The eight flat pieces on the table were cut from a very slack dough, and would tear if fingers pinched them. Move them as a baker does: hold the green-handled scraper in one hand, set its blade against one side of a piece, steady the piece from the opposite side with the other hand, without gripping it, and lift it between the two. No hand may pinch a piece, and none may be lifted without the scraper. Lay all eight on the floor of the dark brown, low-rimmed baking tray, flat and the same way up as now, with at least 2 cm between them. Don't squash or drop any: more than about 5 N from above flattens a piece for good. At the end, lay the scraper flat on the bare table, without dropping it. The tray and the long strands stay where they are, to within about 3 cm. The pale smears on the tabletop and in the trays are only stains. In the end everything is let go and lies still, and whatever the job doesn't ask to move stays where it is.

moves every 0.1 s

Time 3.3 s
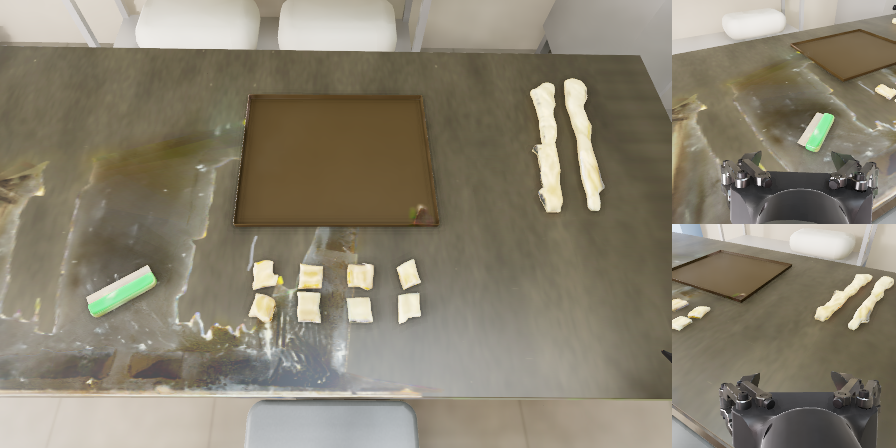C562 R644673293462558572587498548090e625651165 L365676288539560570588499452089e383646166

L502501503498501501500
L504503506497503502500
L509505512494506504500
L511507515491507505500e481469518
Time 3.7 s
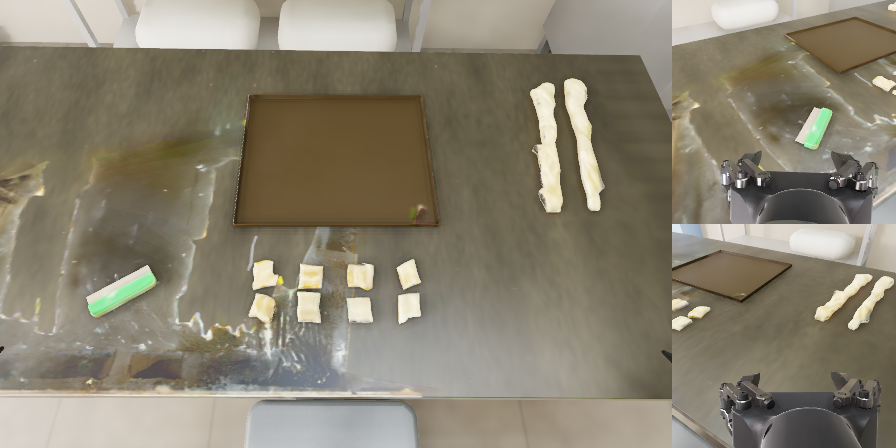C562 R644673293462558572587498548090e625651165 L366677290539565565586499449089e380644168

L516509522489510506500e475461530
L518513524486512508500
L520514527484513509500
L521513529484514509500
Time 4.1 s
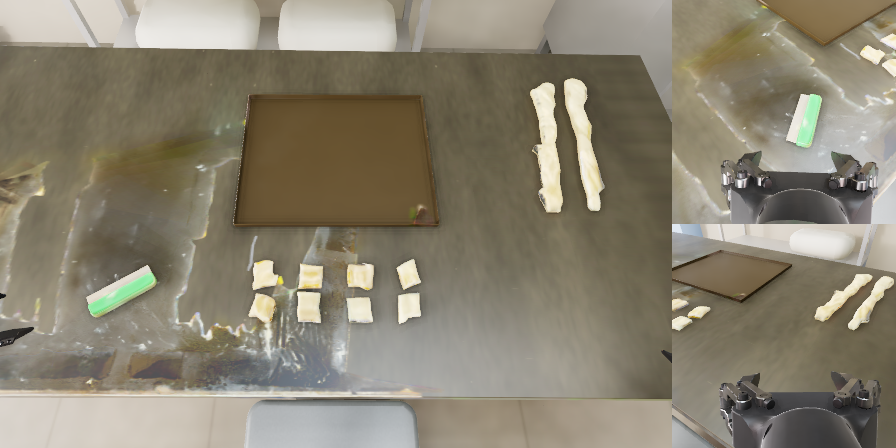C562 R644673293462558572587498548090e625651165 L374682301540582541575496434089e369630188

L521513529484513510500
L520513527485511510500
L520514524485510512500
L519515522485510513500
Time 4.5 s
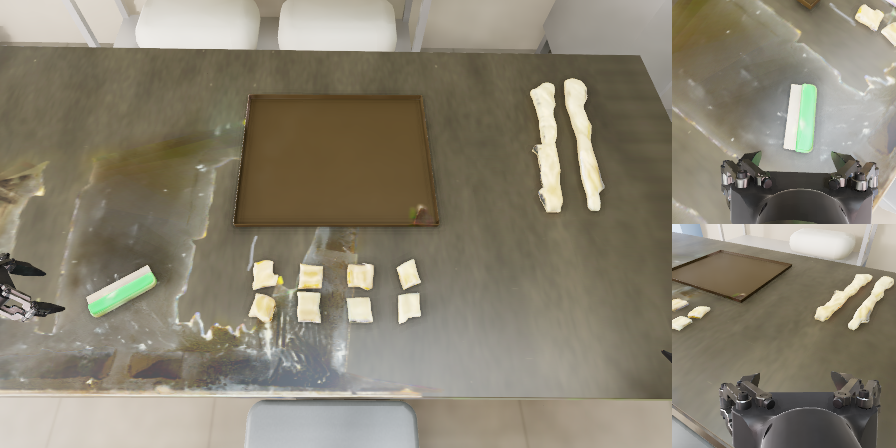C562 R644673293462558572587498548090e625651165 L380688309531594517566492425089e364626211

L520514519486509514500
L516513515485507517500
L512514511485505521500e524410562
L514514508487505521500
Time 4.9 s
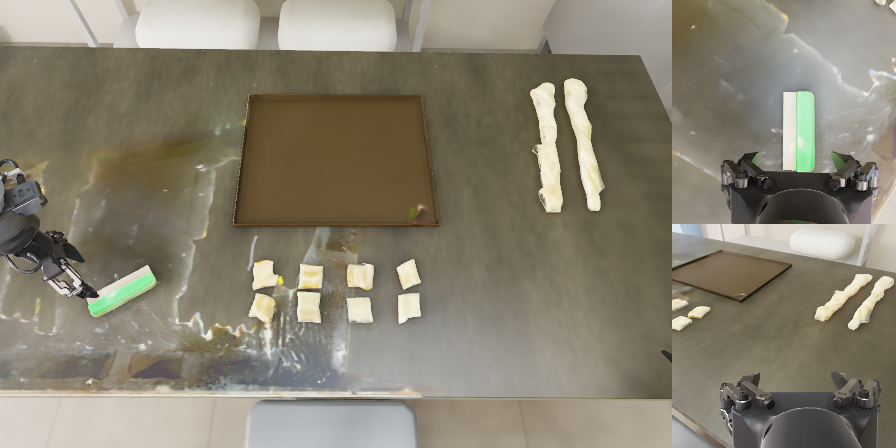C562 R644673293462558572587498548090e625651165 L392694317512599495557489419089e371607238

L502516500487502525500e572380575
L495514497486501530500e595393584
L492513496487501530500e606428581
L499514496488502525500
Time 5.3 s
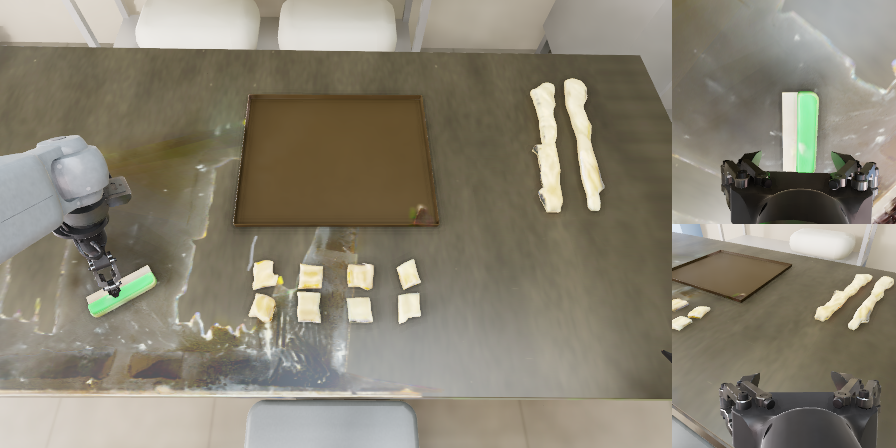C562 R644673293462558572587498548090e625651165 L395700318477595478558496419089e404574268

L503515497490502519500
L505512501492502516500e578505544
L503508501494501513500e565509533
L501506502495502511500
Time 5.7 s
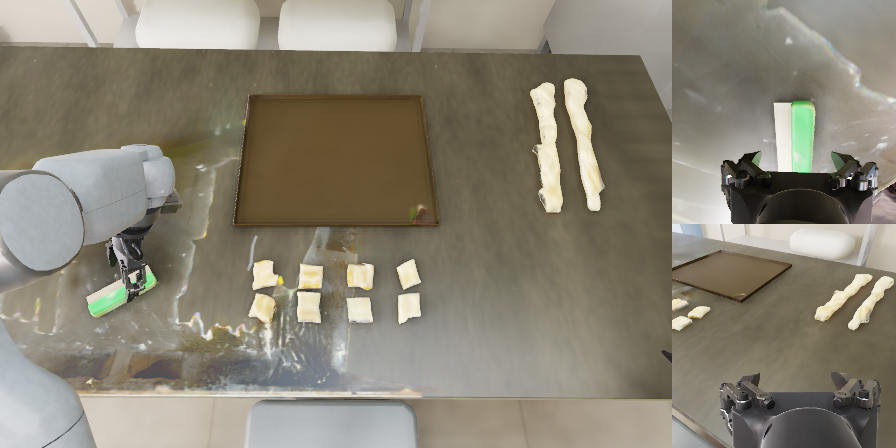C562 R644673293462558572587498548090e625651165 L397704318457585469557499418089e433574284

L500504501497501507500
L502504501498500504500e523508509
Le515504505
hold
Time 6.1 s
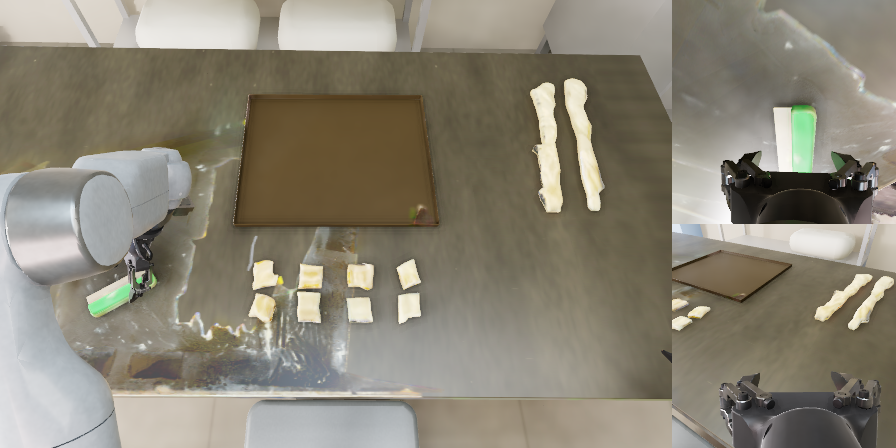C562 R644673293462558572587498548090e625651165 L398706318453582467557500418089e441577288

hold
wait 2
L500502500
L500504500
L500504500
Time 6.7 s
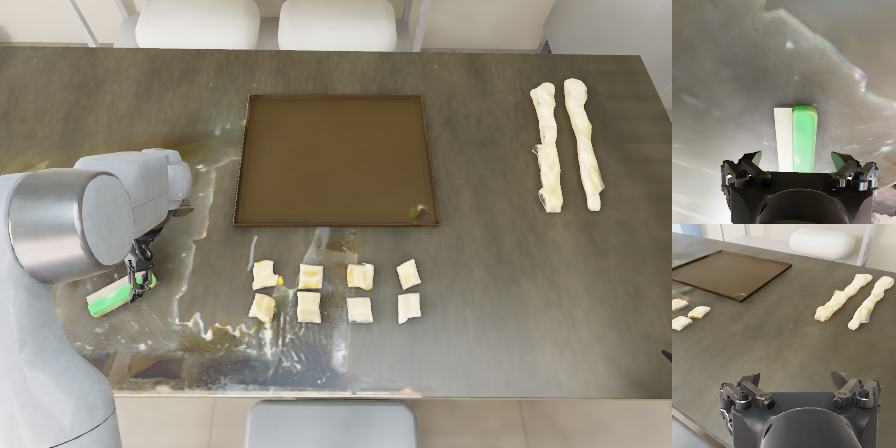C562 R644673293462558572587498548090e625651165 L398706318453582467557500418089e441578288

L501504500e509504503
L501505500e510504504
L499503500500499501500
L499503500
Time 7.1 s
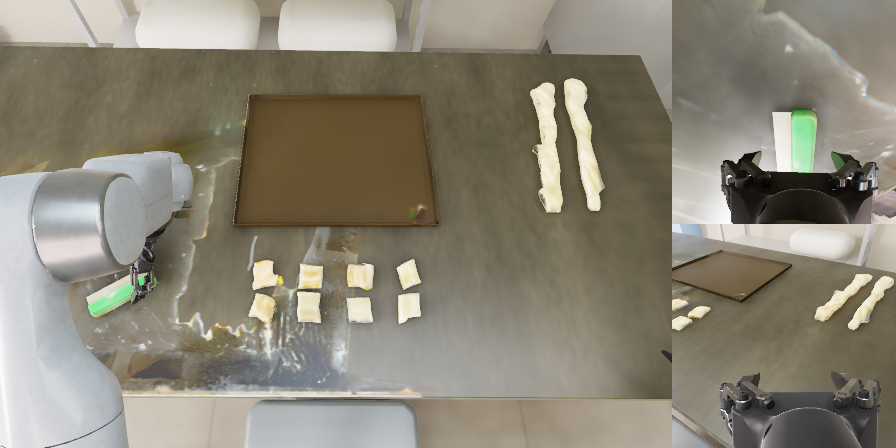C562 R644673293462558572587498548090e625651165 L398708318453582467557500418089e443579289

L500504501
L500504500
L500504500
L500505500e506504503
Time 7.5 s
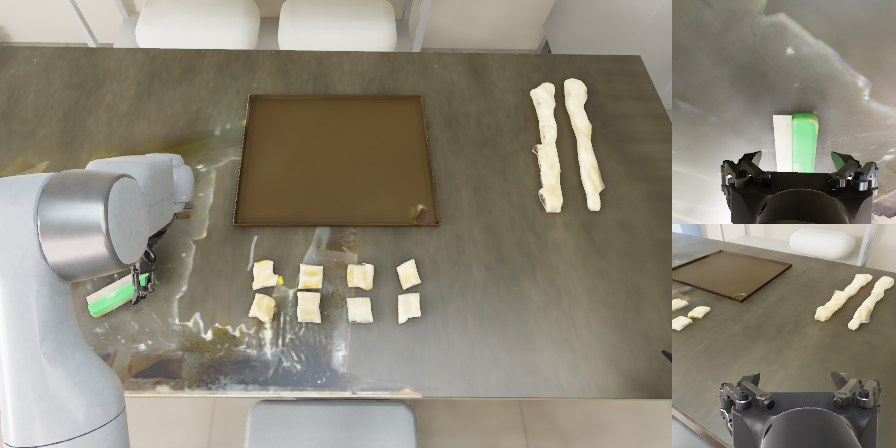C562 R644673293462558572587498548090e625651165 L398710318453582467558500418089e444580290

L500506500e507505504
L499503500
L499503501
L500505501
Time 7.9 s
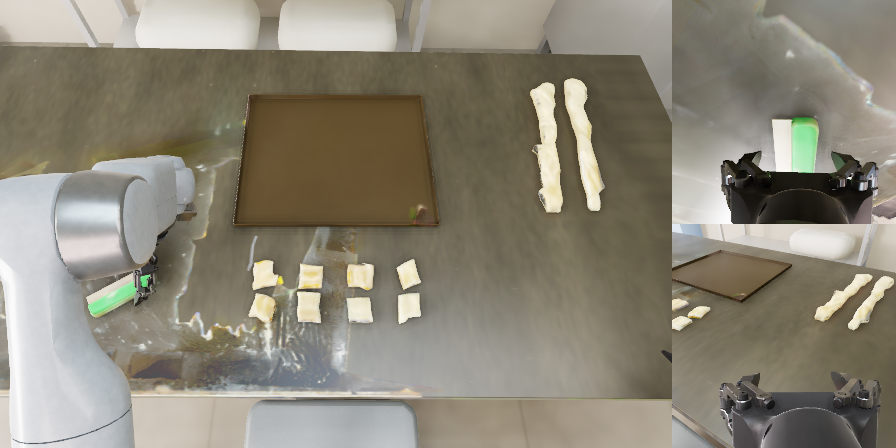C562 R644673293462558572587498548090e625651165 L398711318453582467558500418089e445581291

L500506500
L500504500
L500504500
L500500500
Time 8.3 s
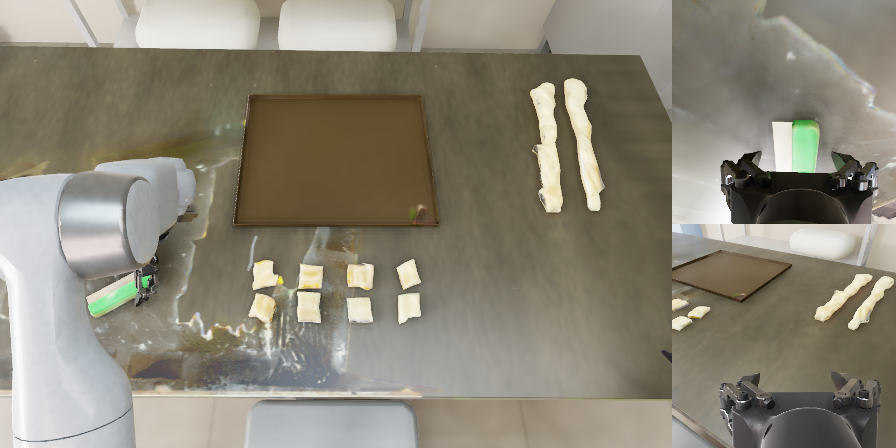C562 R644673293462558572587498548090e625651165 L398712318453581467558500418090e445582291

hold
L500499500
hold
R494501501 L501493499500499500495
R488502503500499500500 L503487498500498500495
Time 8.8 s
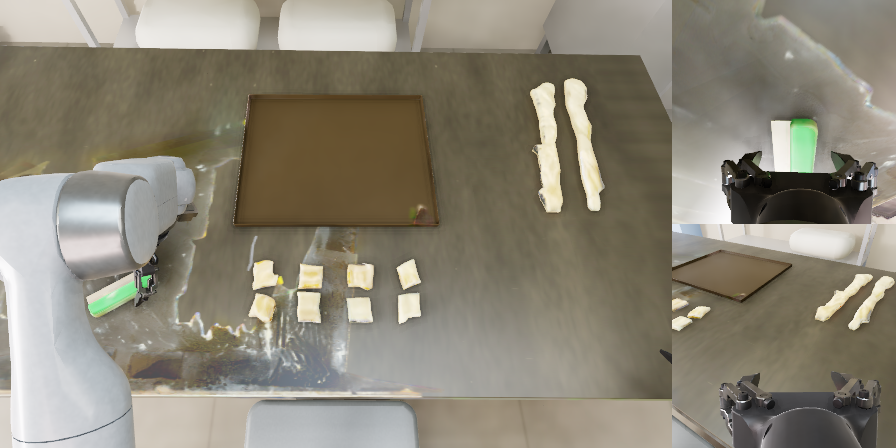C562 R643674294462558572587498549090e625651165 L398711318453582466559500419087e445581291

R476504505499497499494e500484492 L503489498500499500474
R467505507499497499494e500479490 L504496497500500500476
R454510506497495499489 L503499497500500500462
R446510508497494499492 L502499499500500500474
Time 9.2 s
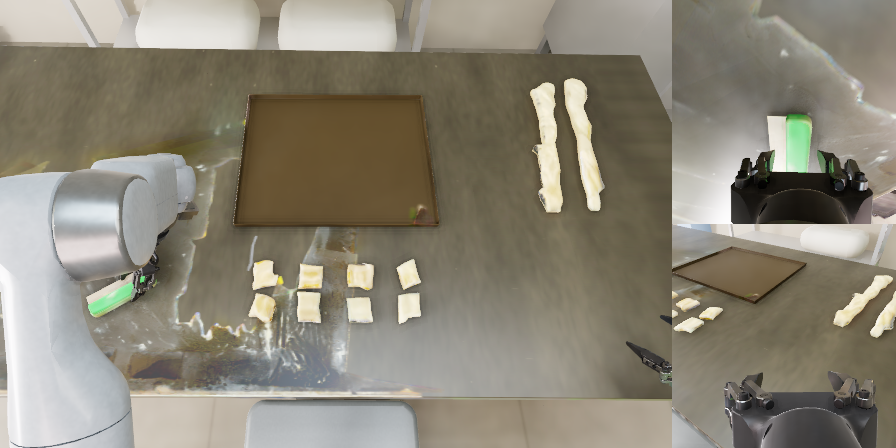C562 R629676297459560569585497553081e625646163 L400709317454582466559500419049e446580290

R441509511498494499488 L500499500500500500460
R439508512498493498491e505488501 L500499500500500500460
R438508512498493498488e509483504 L500499500500500500467
R438512510497493498492 L500499500500500500470
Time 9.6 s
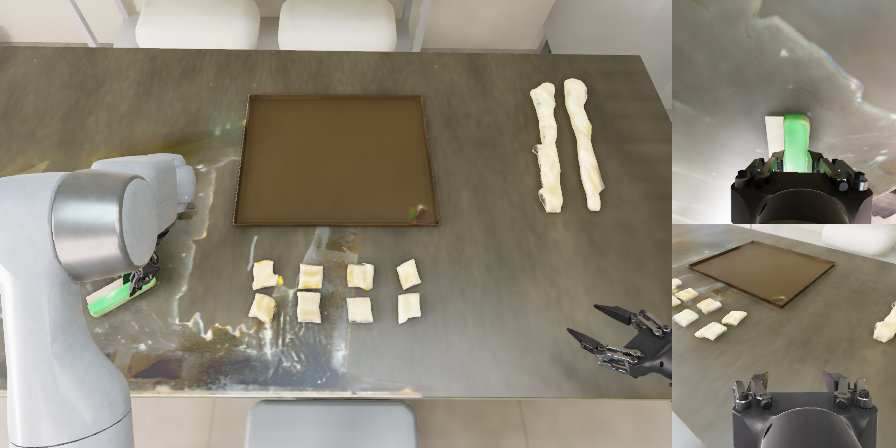C562 R605679302456563564581497559068e627643164 L400709317454582466559500419030e446580290

R437511510498493499488 L500499501500500500470e506500501
R437508511498493499491 L500499501500500500470e506500501
R437507512498492499488e521480526 L500493501500502501490
R437507512499492499491e524474533 L502488500500503500490
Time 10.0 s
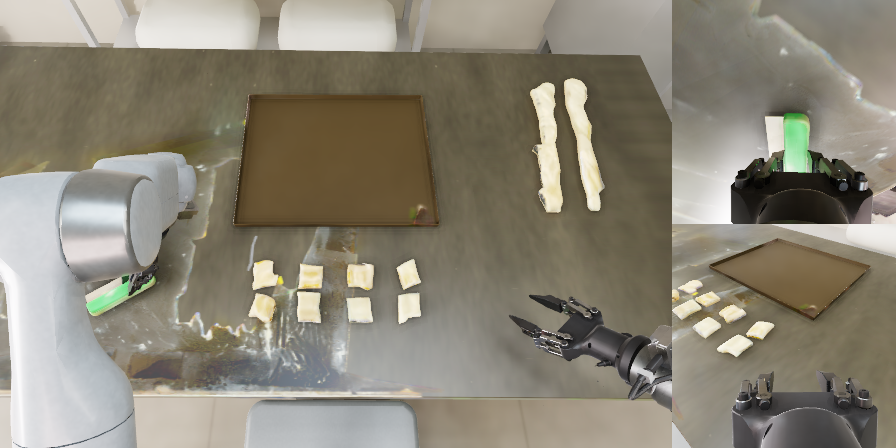C562 R582682308452564560576497565054e633640173 L400707317453581466558500418030e448578289

R438512508497492498488 L507481502499507500490
R436512508497492498491 L510477503499512500490
R436509510498492498488 L516486504499518501490e507481487
R436508510498492498492e521477566 L519495504498522501490e502485489
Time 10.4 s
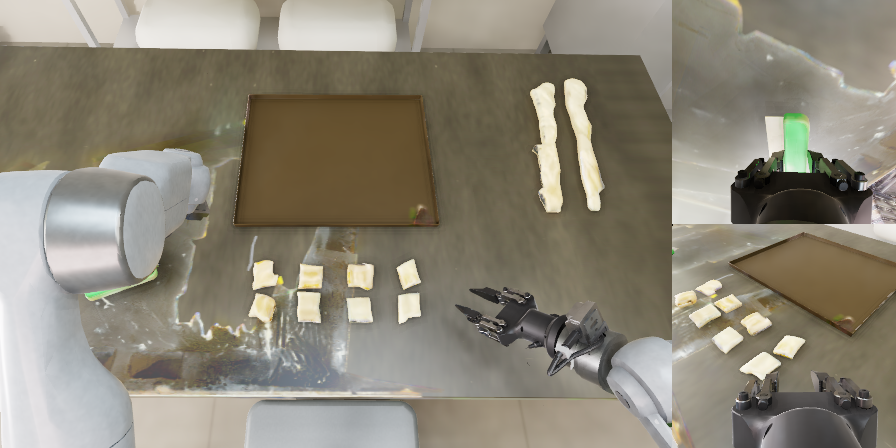C562 R558686313449567554571497570040e641633193 L403700320445580477539500408030e451571285

R436508510498491498488e517474574 L527503502496526500490
R436511507497491498491 L527502504497529500490
R436511508497492498488 L529502503496530500490e497488490
R436511508498491498492 L527501501496529501490e495489491
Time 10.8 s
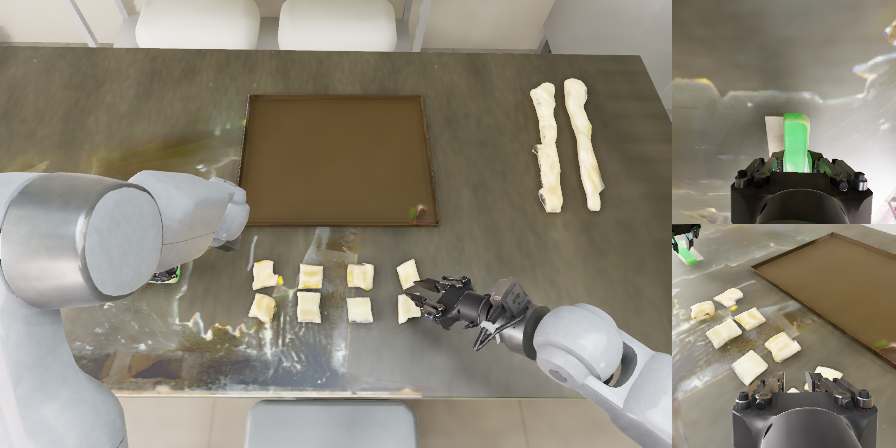C562 R534689318446570548565498576027e644624223 L412700324438578499496496400030e451566281

R437511508498491497488 L528503501496529500490
R438512508497492497491 L528503501496530501490
R436511509498492498489 L526501502496530502490e492493493
R437511510499492498493e458477578 L526502501496529501490e487494494
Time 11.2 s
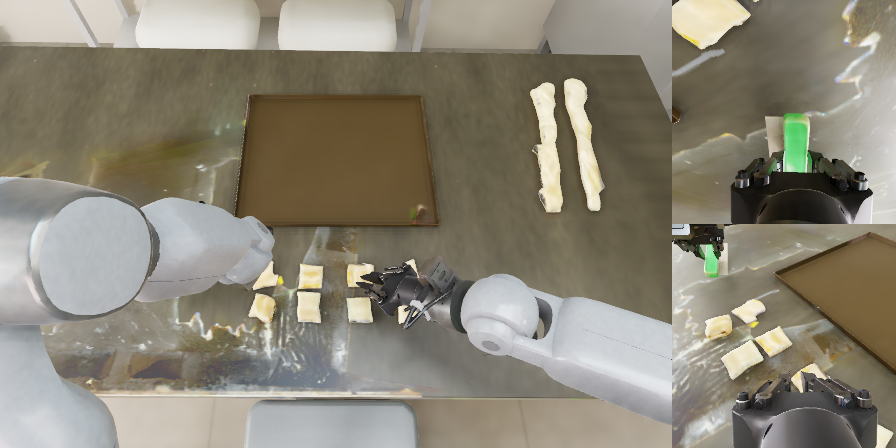C562 R510693323444572541558499581014e635618255 L422700328441577524453491412030e450563277

R437513509498492498494e451476572 L526503500496528500490
R441515510499492497500 L526503500495529501490
R446514510499493497500 L524502501496530502490e488495494
R451515507498495498500e452490543 L523501502496529502490e478497496
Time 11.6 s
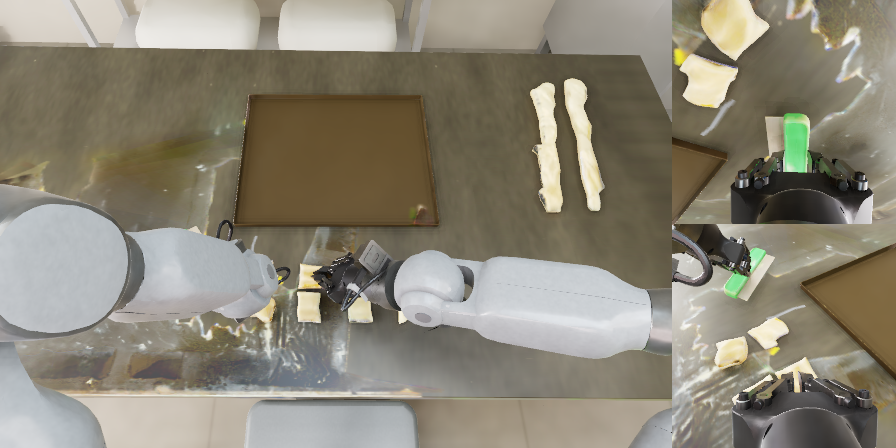C562 R491698327443575535552500586009e618612277 L432700332453578543422487438030e448560275

R460511506499496499500e459488532 L522503499496527501490
R470510504500496498500 L522502501497527501490
R480506503500497499500 L516502499496522502490e482499496
R487505501 L512502500497518502490e472502498
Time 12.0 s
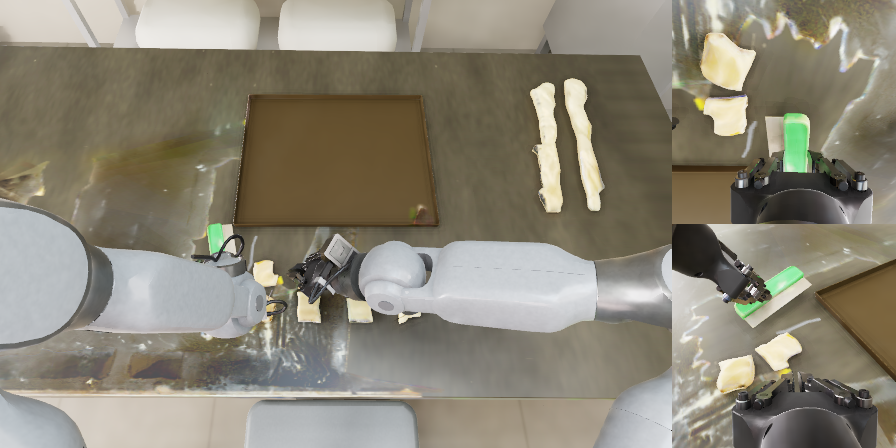C562 R478702329442576531548500588009e605609287 L443700336473579555404483477030e442559272

R493502500e488488505 L511503500498514500490
R497501500e490485503 L508504497497512501490
L503502498498507501490e478505499
L500501499499504501490e470508501
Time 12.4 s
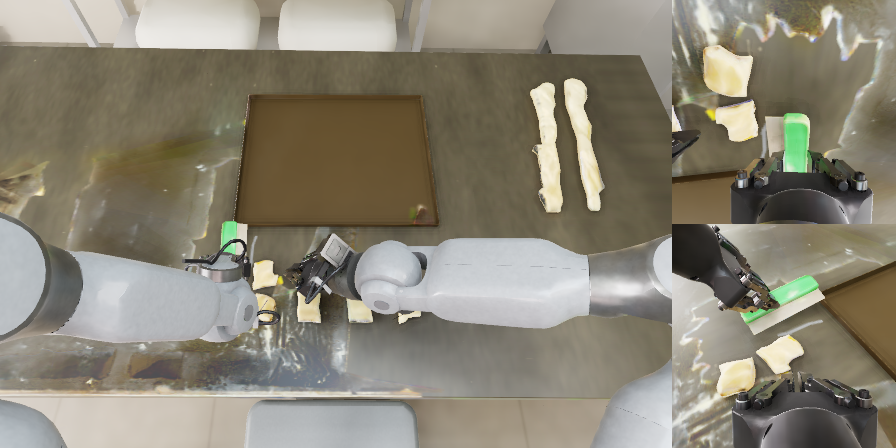C562 R477702329442575531547500588009e602606288 L447700337482579558402482493030e435559272

L500504497
L499503496
L498503497
L497503497
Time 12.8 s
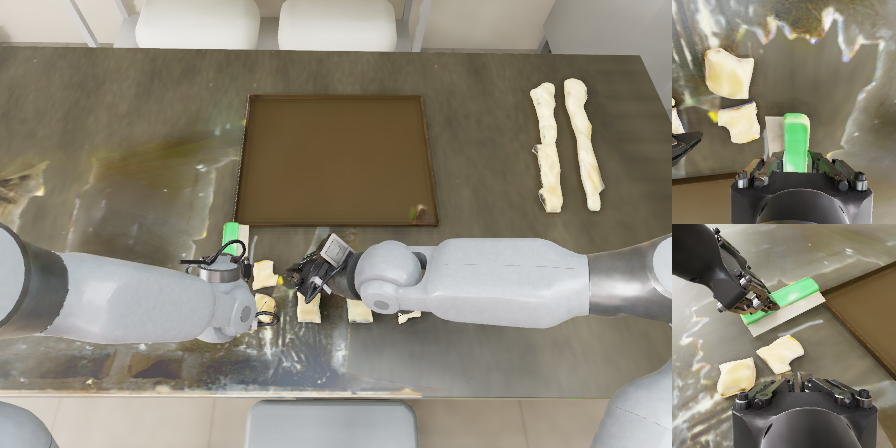C562 R476702329442575531547500588009e602606288 L447700337483580557402483494030e431561272

L498502498
L499501499
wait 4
R499501500 L501502500
R499503501 L502503501
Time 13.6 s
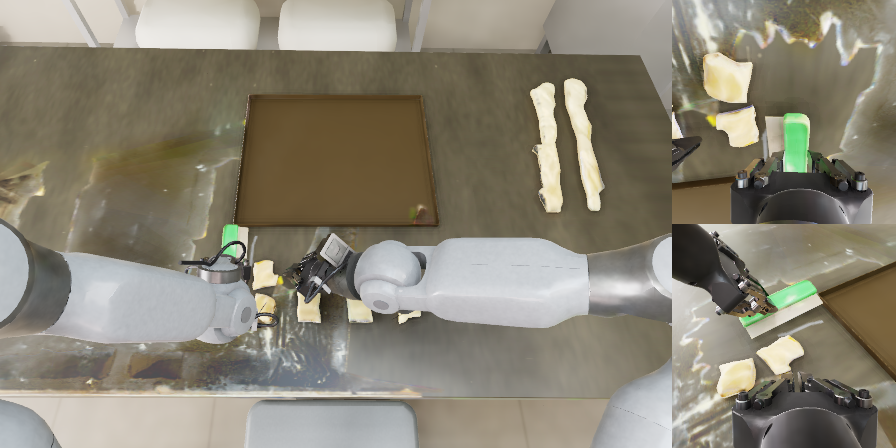C562 R476702329442575531547500588009e602606288 L447701336482580557402482494030e431561273

R500505501 L503504502e484511505
R500506501e495495502 L503503502e479513505
R500506501e494494502 L503505501
R500506501 L502504501
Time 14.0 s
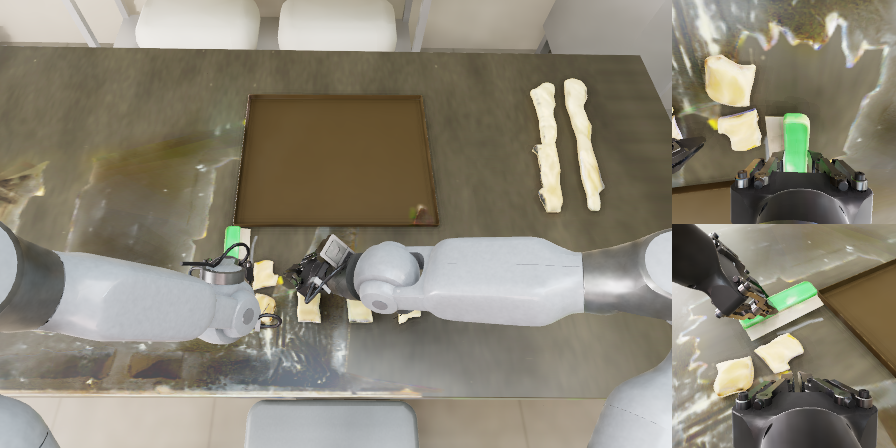C562 R476704330442575531547500588009e601605289 L448703336482580557402482494030e427565274

R500505500 L500504502
R500504499 L500503501e486510503
R501504500 L500504501e484511504
R500505500 L502505501
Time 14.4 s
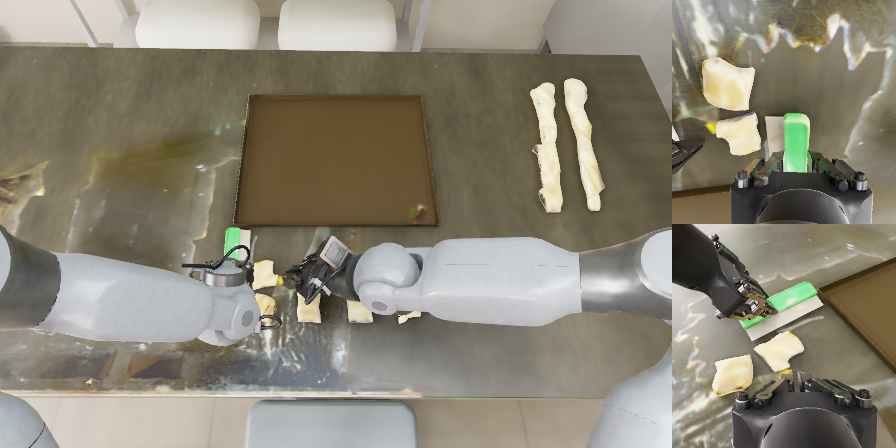C562 R476706330442575531547500588009e600606289 L448705336482580557402482494030e423568276

R500505500 L501504502
R500503500 L500503502
L500504501e492508504
L500503501e490508503
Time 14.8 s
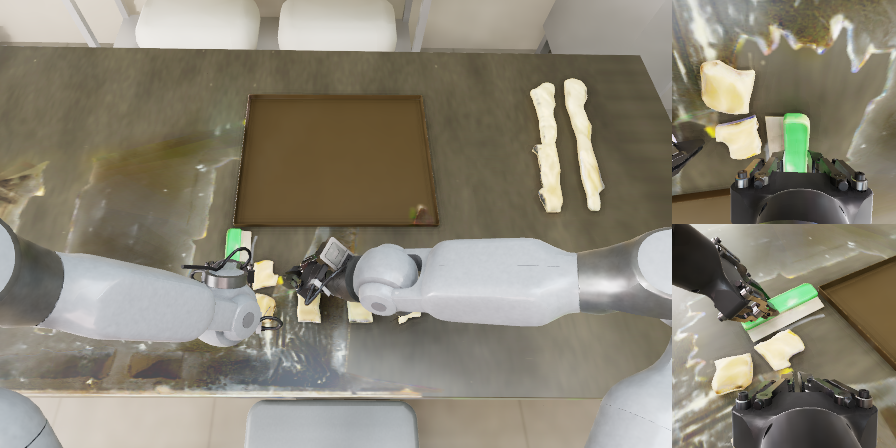C562 R476706330442575531547500588009e600606289 L447707336482580557402482494030e422570277

Re497495500 L501503501
Re497495500 L501503502
L500504502
L500504501
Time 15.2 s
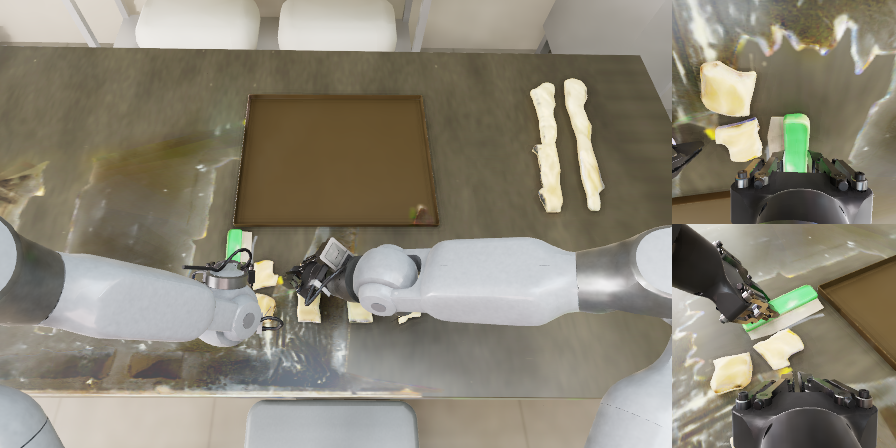C562 R476707330442576531547500588009e599605289 L448708337482580557402482494030e421572278

L500505500
L500500500
L500500500500500500490
hold
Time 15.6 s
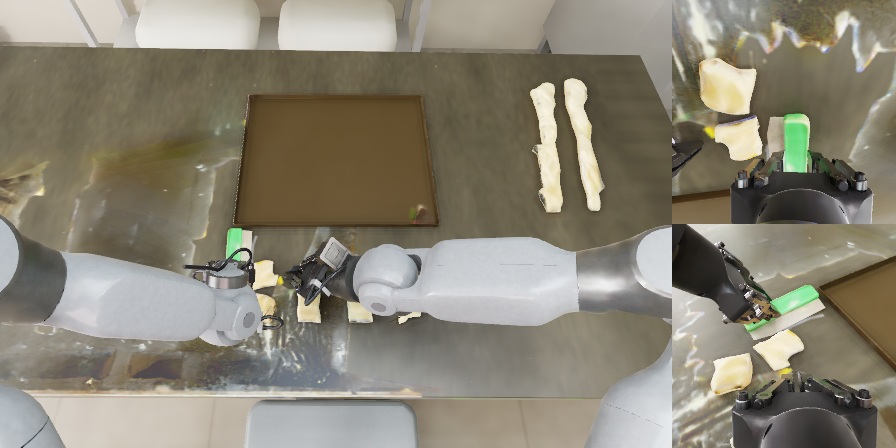C562 R476707330442575531547500588009e599605289 L448708338482580558402482494030e422572278

hold
hold
hold
R500503500 L502499498
R501505500 L503498497499500500490
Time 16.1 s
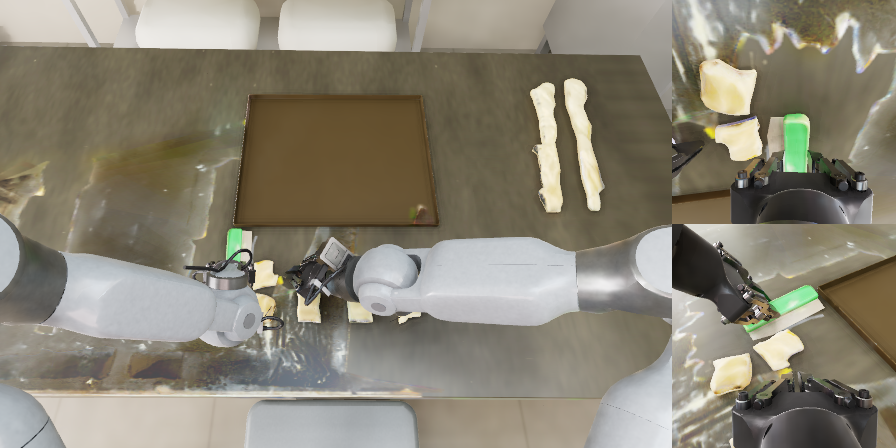C562 R476707330442575531547500588009e599605290 L448708337482580557402482493030e422572279

R501504499 L503498498
R500504499 L502498500
R500505500 L501498501
R500506500 L501498501e493503499
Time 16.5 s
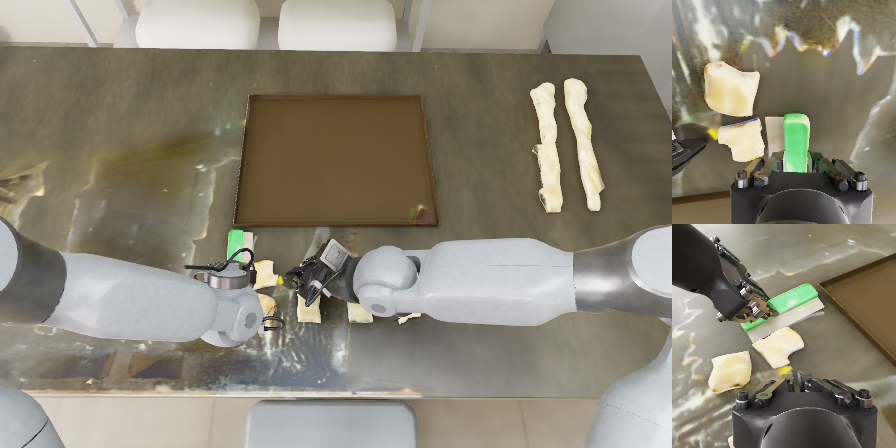C562 R476708330442575531547500588009e599606290 L448708337482580557402482494030e422572278

R500506499 Le492504499
R501506499
R500500500
R500500500500500500500
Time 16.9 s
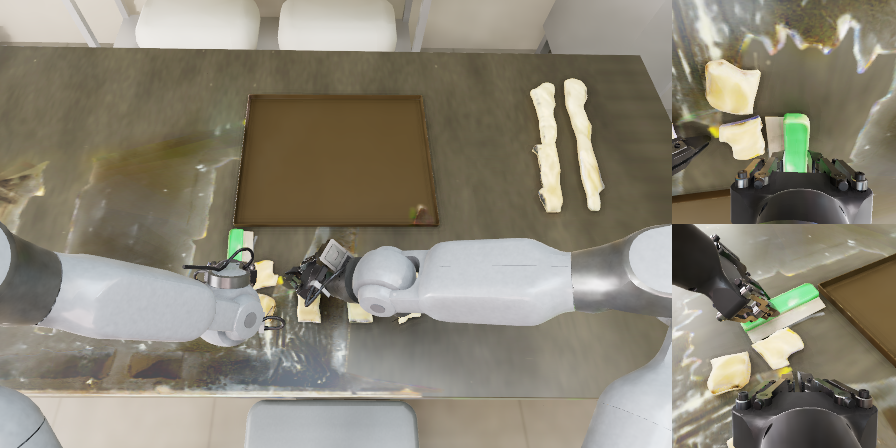C562 R476708330442575531547500588009e598606290 L449707337482580557402482494030e420572278

hold
hold
hold
R500501499 L502500500
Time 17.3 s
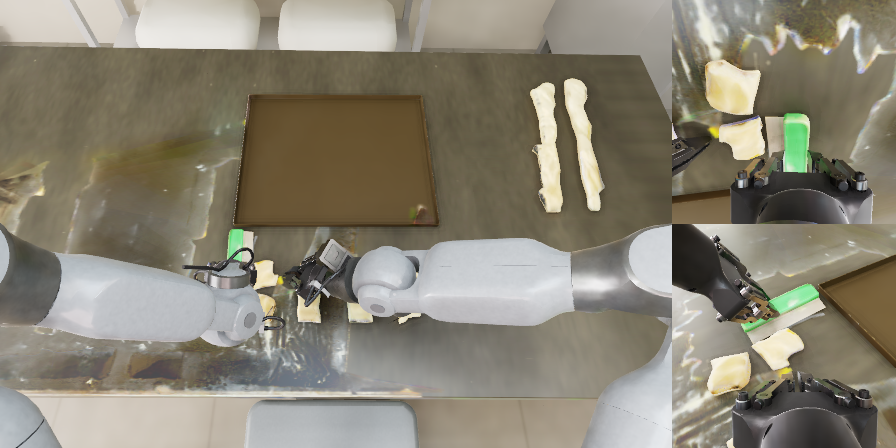C562 R475708330442575531547500588009e598606290 L449707337482580557402482494030e420573278

R499500499 L504500501
R498499498 L505499501
R497499498499500499500 L506499502
R497498498 L505500501
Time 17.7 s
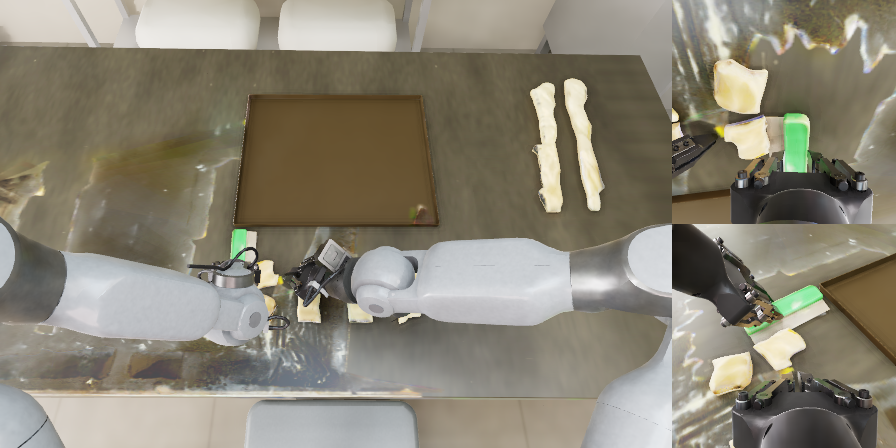C562 R475709330442576531547500588009e598606290 L451707337482580557402483494030e421573279

R496498499 L505500501
R497498500 L503499501
R497498500 L502499501e495504501
R498498501 Le495504501
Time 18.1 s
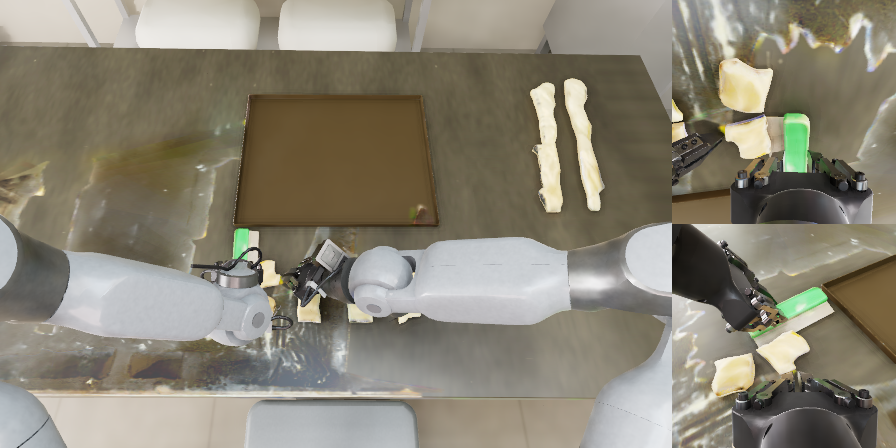C562 R474708329442576531547500588009e597606291 L452707337482580557402482494030e421574279

R498498501
R499498501
R499498501
hold
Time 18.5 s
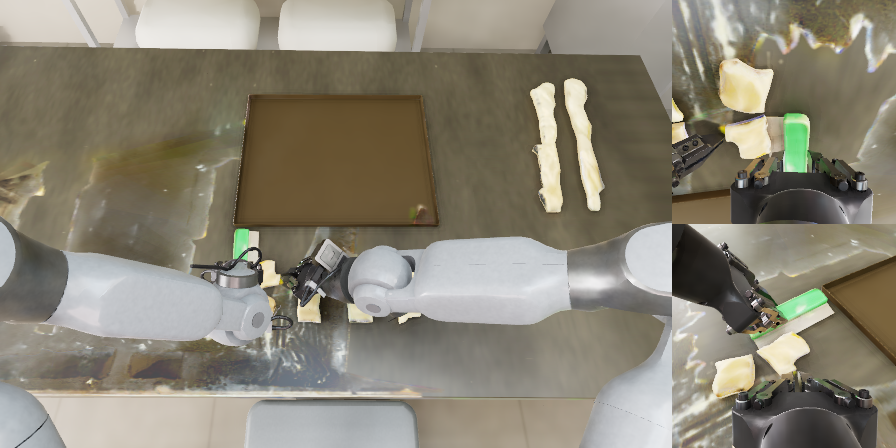C562 R474708329442576531547500588009e597606291 L452707337482580557402482494030e420574279

hold
hold
L501500501
R499500500 L502500501
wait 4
R498497499 L502497500
R497495499 L503494500
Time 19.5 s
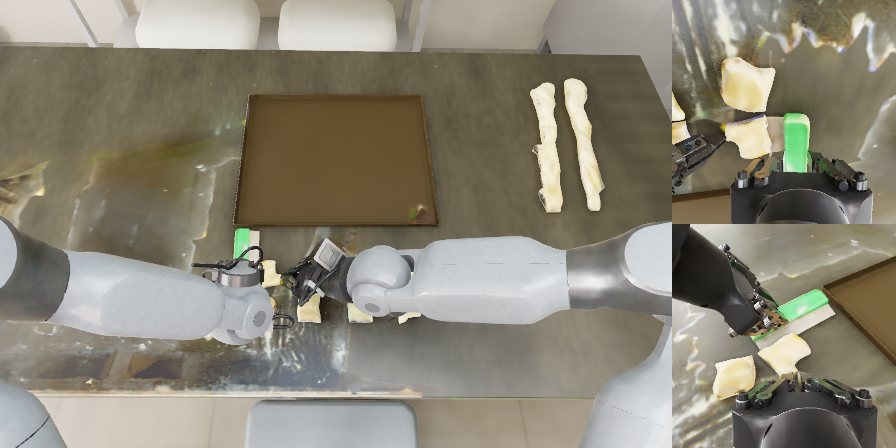C562 R474708329443576531548500588009e597605291 L452707337481580557402482493030e420574279

R497490499 L503489500
R497486499 L503485500
R502484501 L507484503
R506483504 L511484506
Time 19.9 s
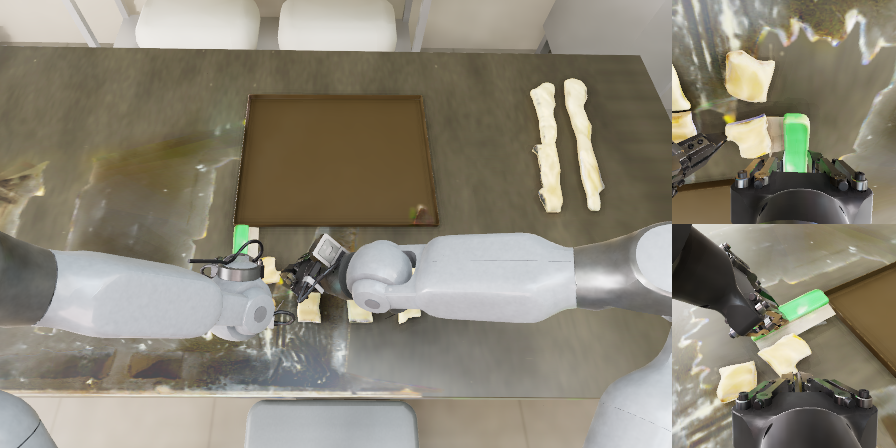C562 R474704329443576531547500588008e597603290 L452703337481580556402482493030e420571277

R514487508500501501500 L519488511501502499490
R519490512500502501500 L525491515501503499490e503504505
R528495516500503500500e518492487 L533495519500504498490e506510511
R534497520500503500500e520493485 L539498523500504497490
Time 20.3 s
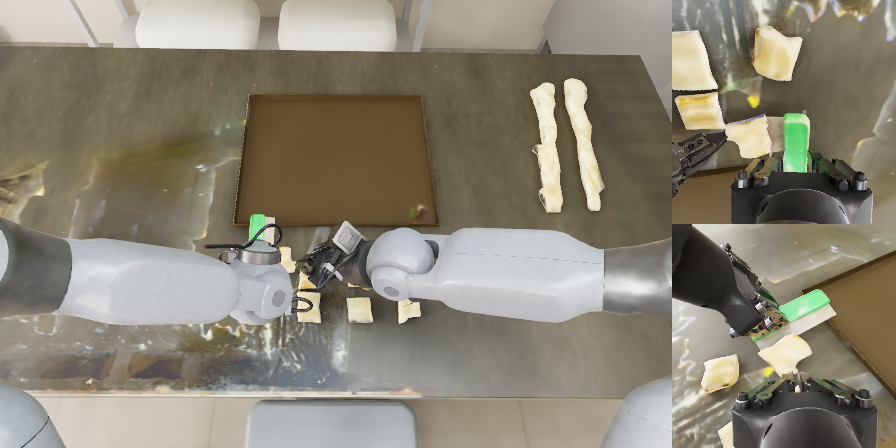C562 R484700335444576532550500587008e604601285 L462699343483581556402482497030e423573279

R539497523501504501500 L544498526501504497490
R541498524501505501500 L546499527501504497490
R542498524500504501500 L547499527501504497490e512522519
R542498524500504501500 L547499527501504497490e509526519
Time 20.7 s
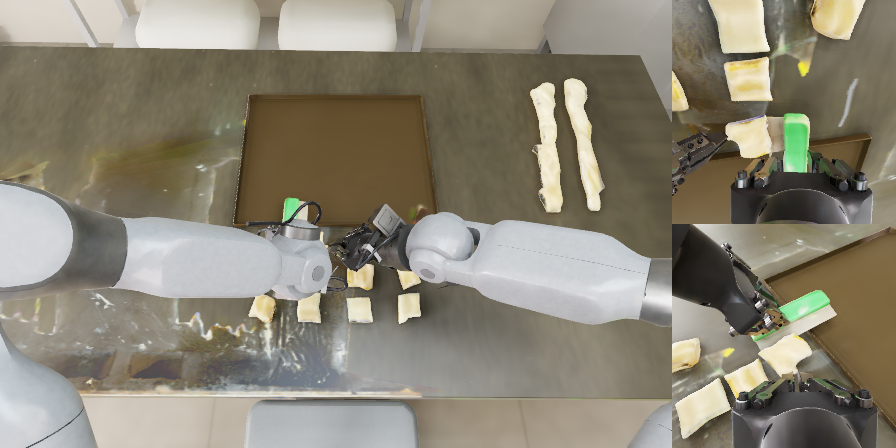C562 R500700344446576535554500584008e613600278 L479700354488581558401484502030e430579286

R542498524500505501500 L547499527500504496490
R541498523500504501500e515496485 L546499527500504497490
R541498524500504500500e512496486 L546498527501504497490e516524516
R541498524500504500500 L546498527501504497490e513530516
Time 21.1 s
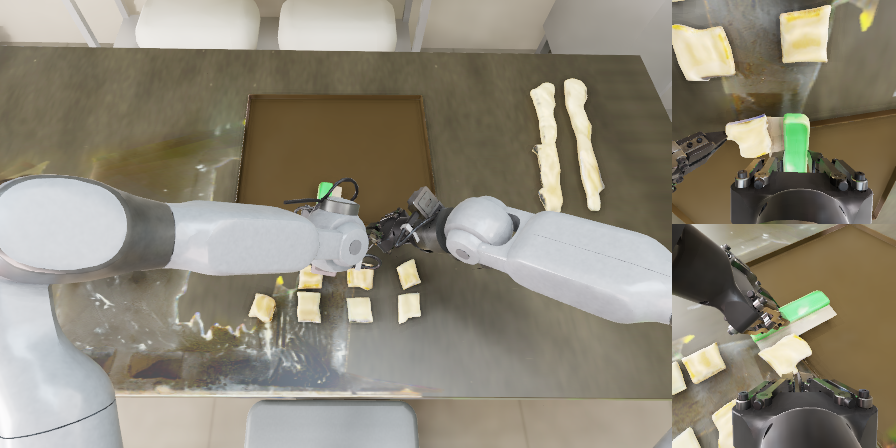C562 R515700353447576538558500581008e619600273 L494700363493581558401486507030e436586292

R541498523500504501500 L546499526500504497490
R542499523501504501500 L547499526500504497490
R541498524501504501500 L546498526500504497490e521529512
R541499523500504500500 L546499526500503497490e519534512
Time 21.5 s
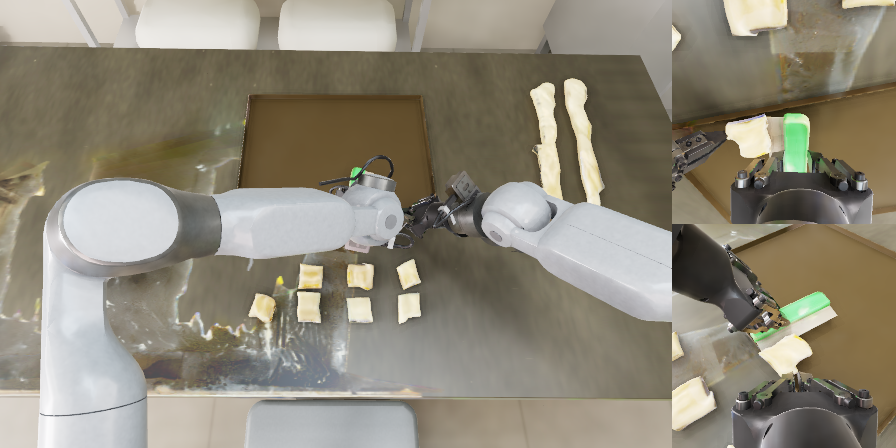C562 R534700363450576541563500578008e623601268 L514700375499581558401489513030e446597298

R537499521500504500500 L542500522500502497490
R532499518500503501500 L536499519500503497490
R524499514 L528499515500503498490e512524505
R519501511500502500500 L523501512e505533506
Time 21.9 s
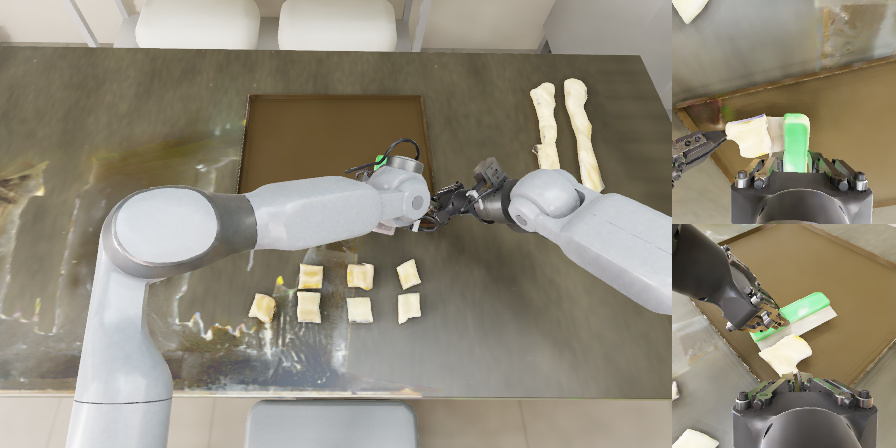C562 R546700370451576543566500575008e625602267 L526700383502581558402490517030e453607300

R513508506 L517508506
R507511503 L512511503499501498490
R502514500 L507513500
R500515499 L504514498
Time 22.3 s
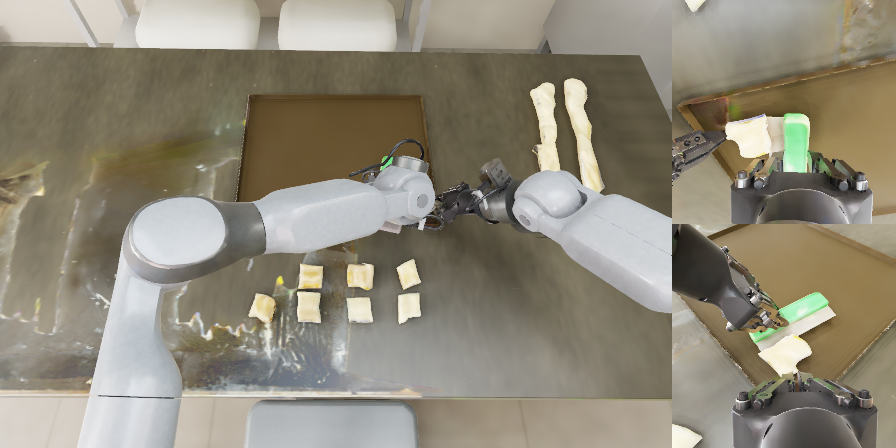C562 R549703372452576544567500574008e625603267 L529704385503581558402492517030e454615301

R499513498 L503512498e497519501
R500510498 L502508498e495519501
R499505498 L502505498
R499502499 L502501499
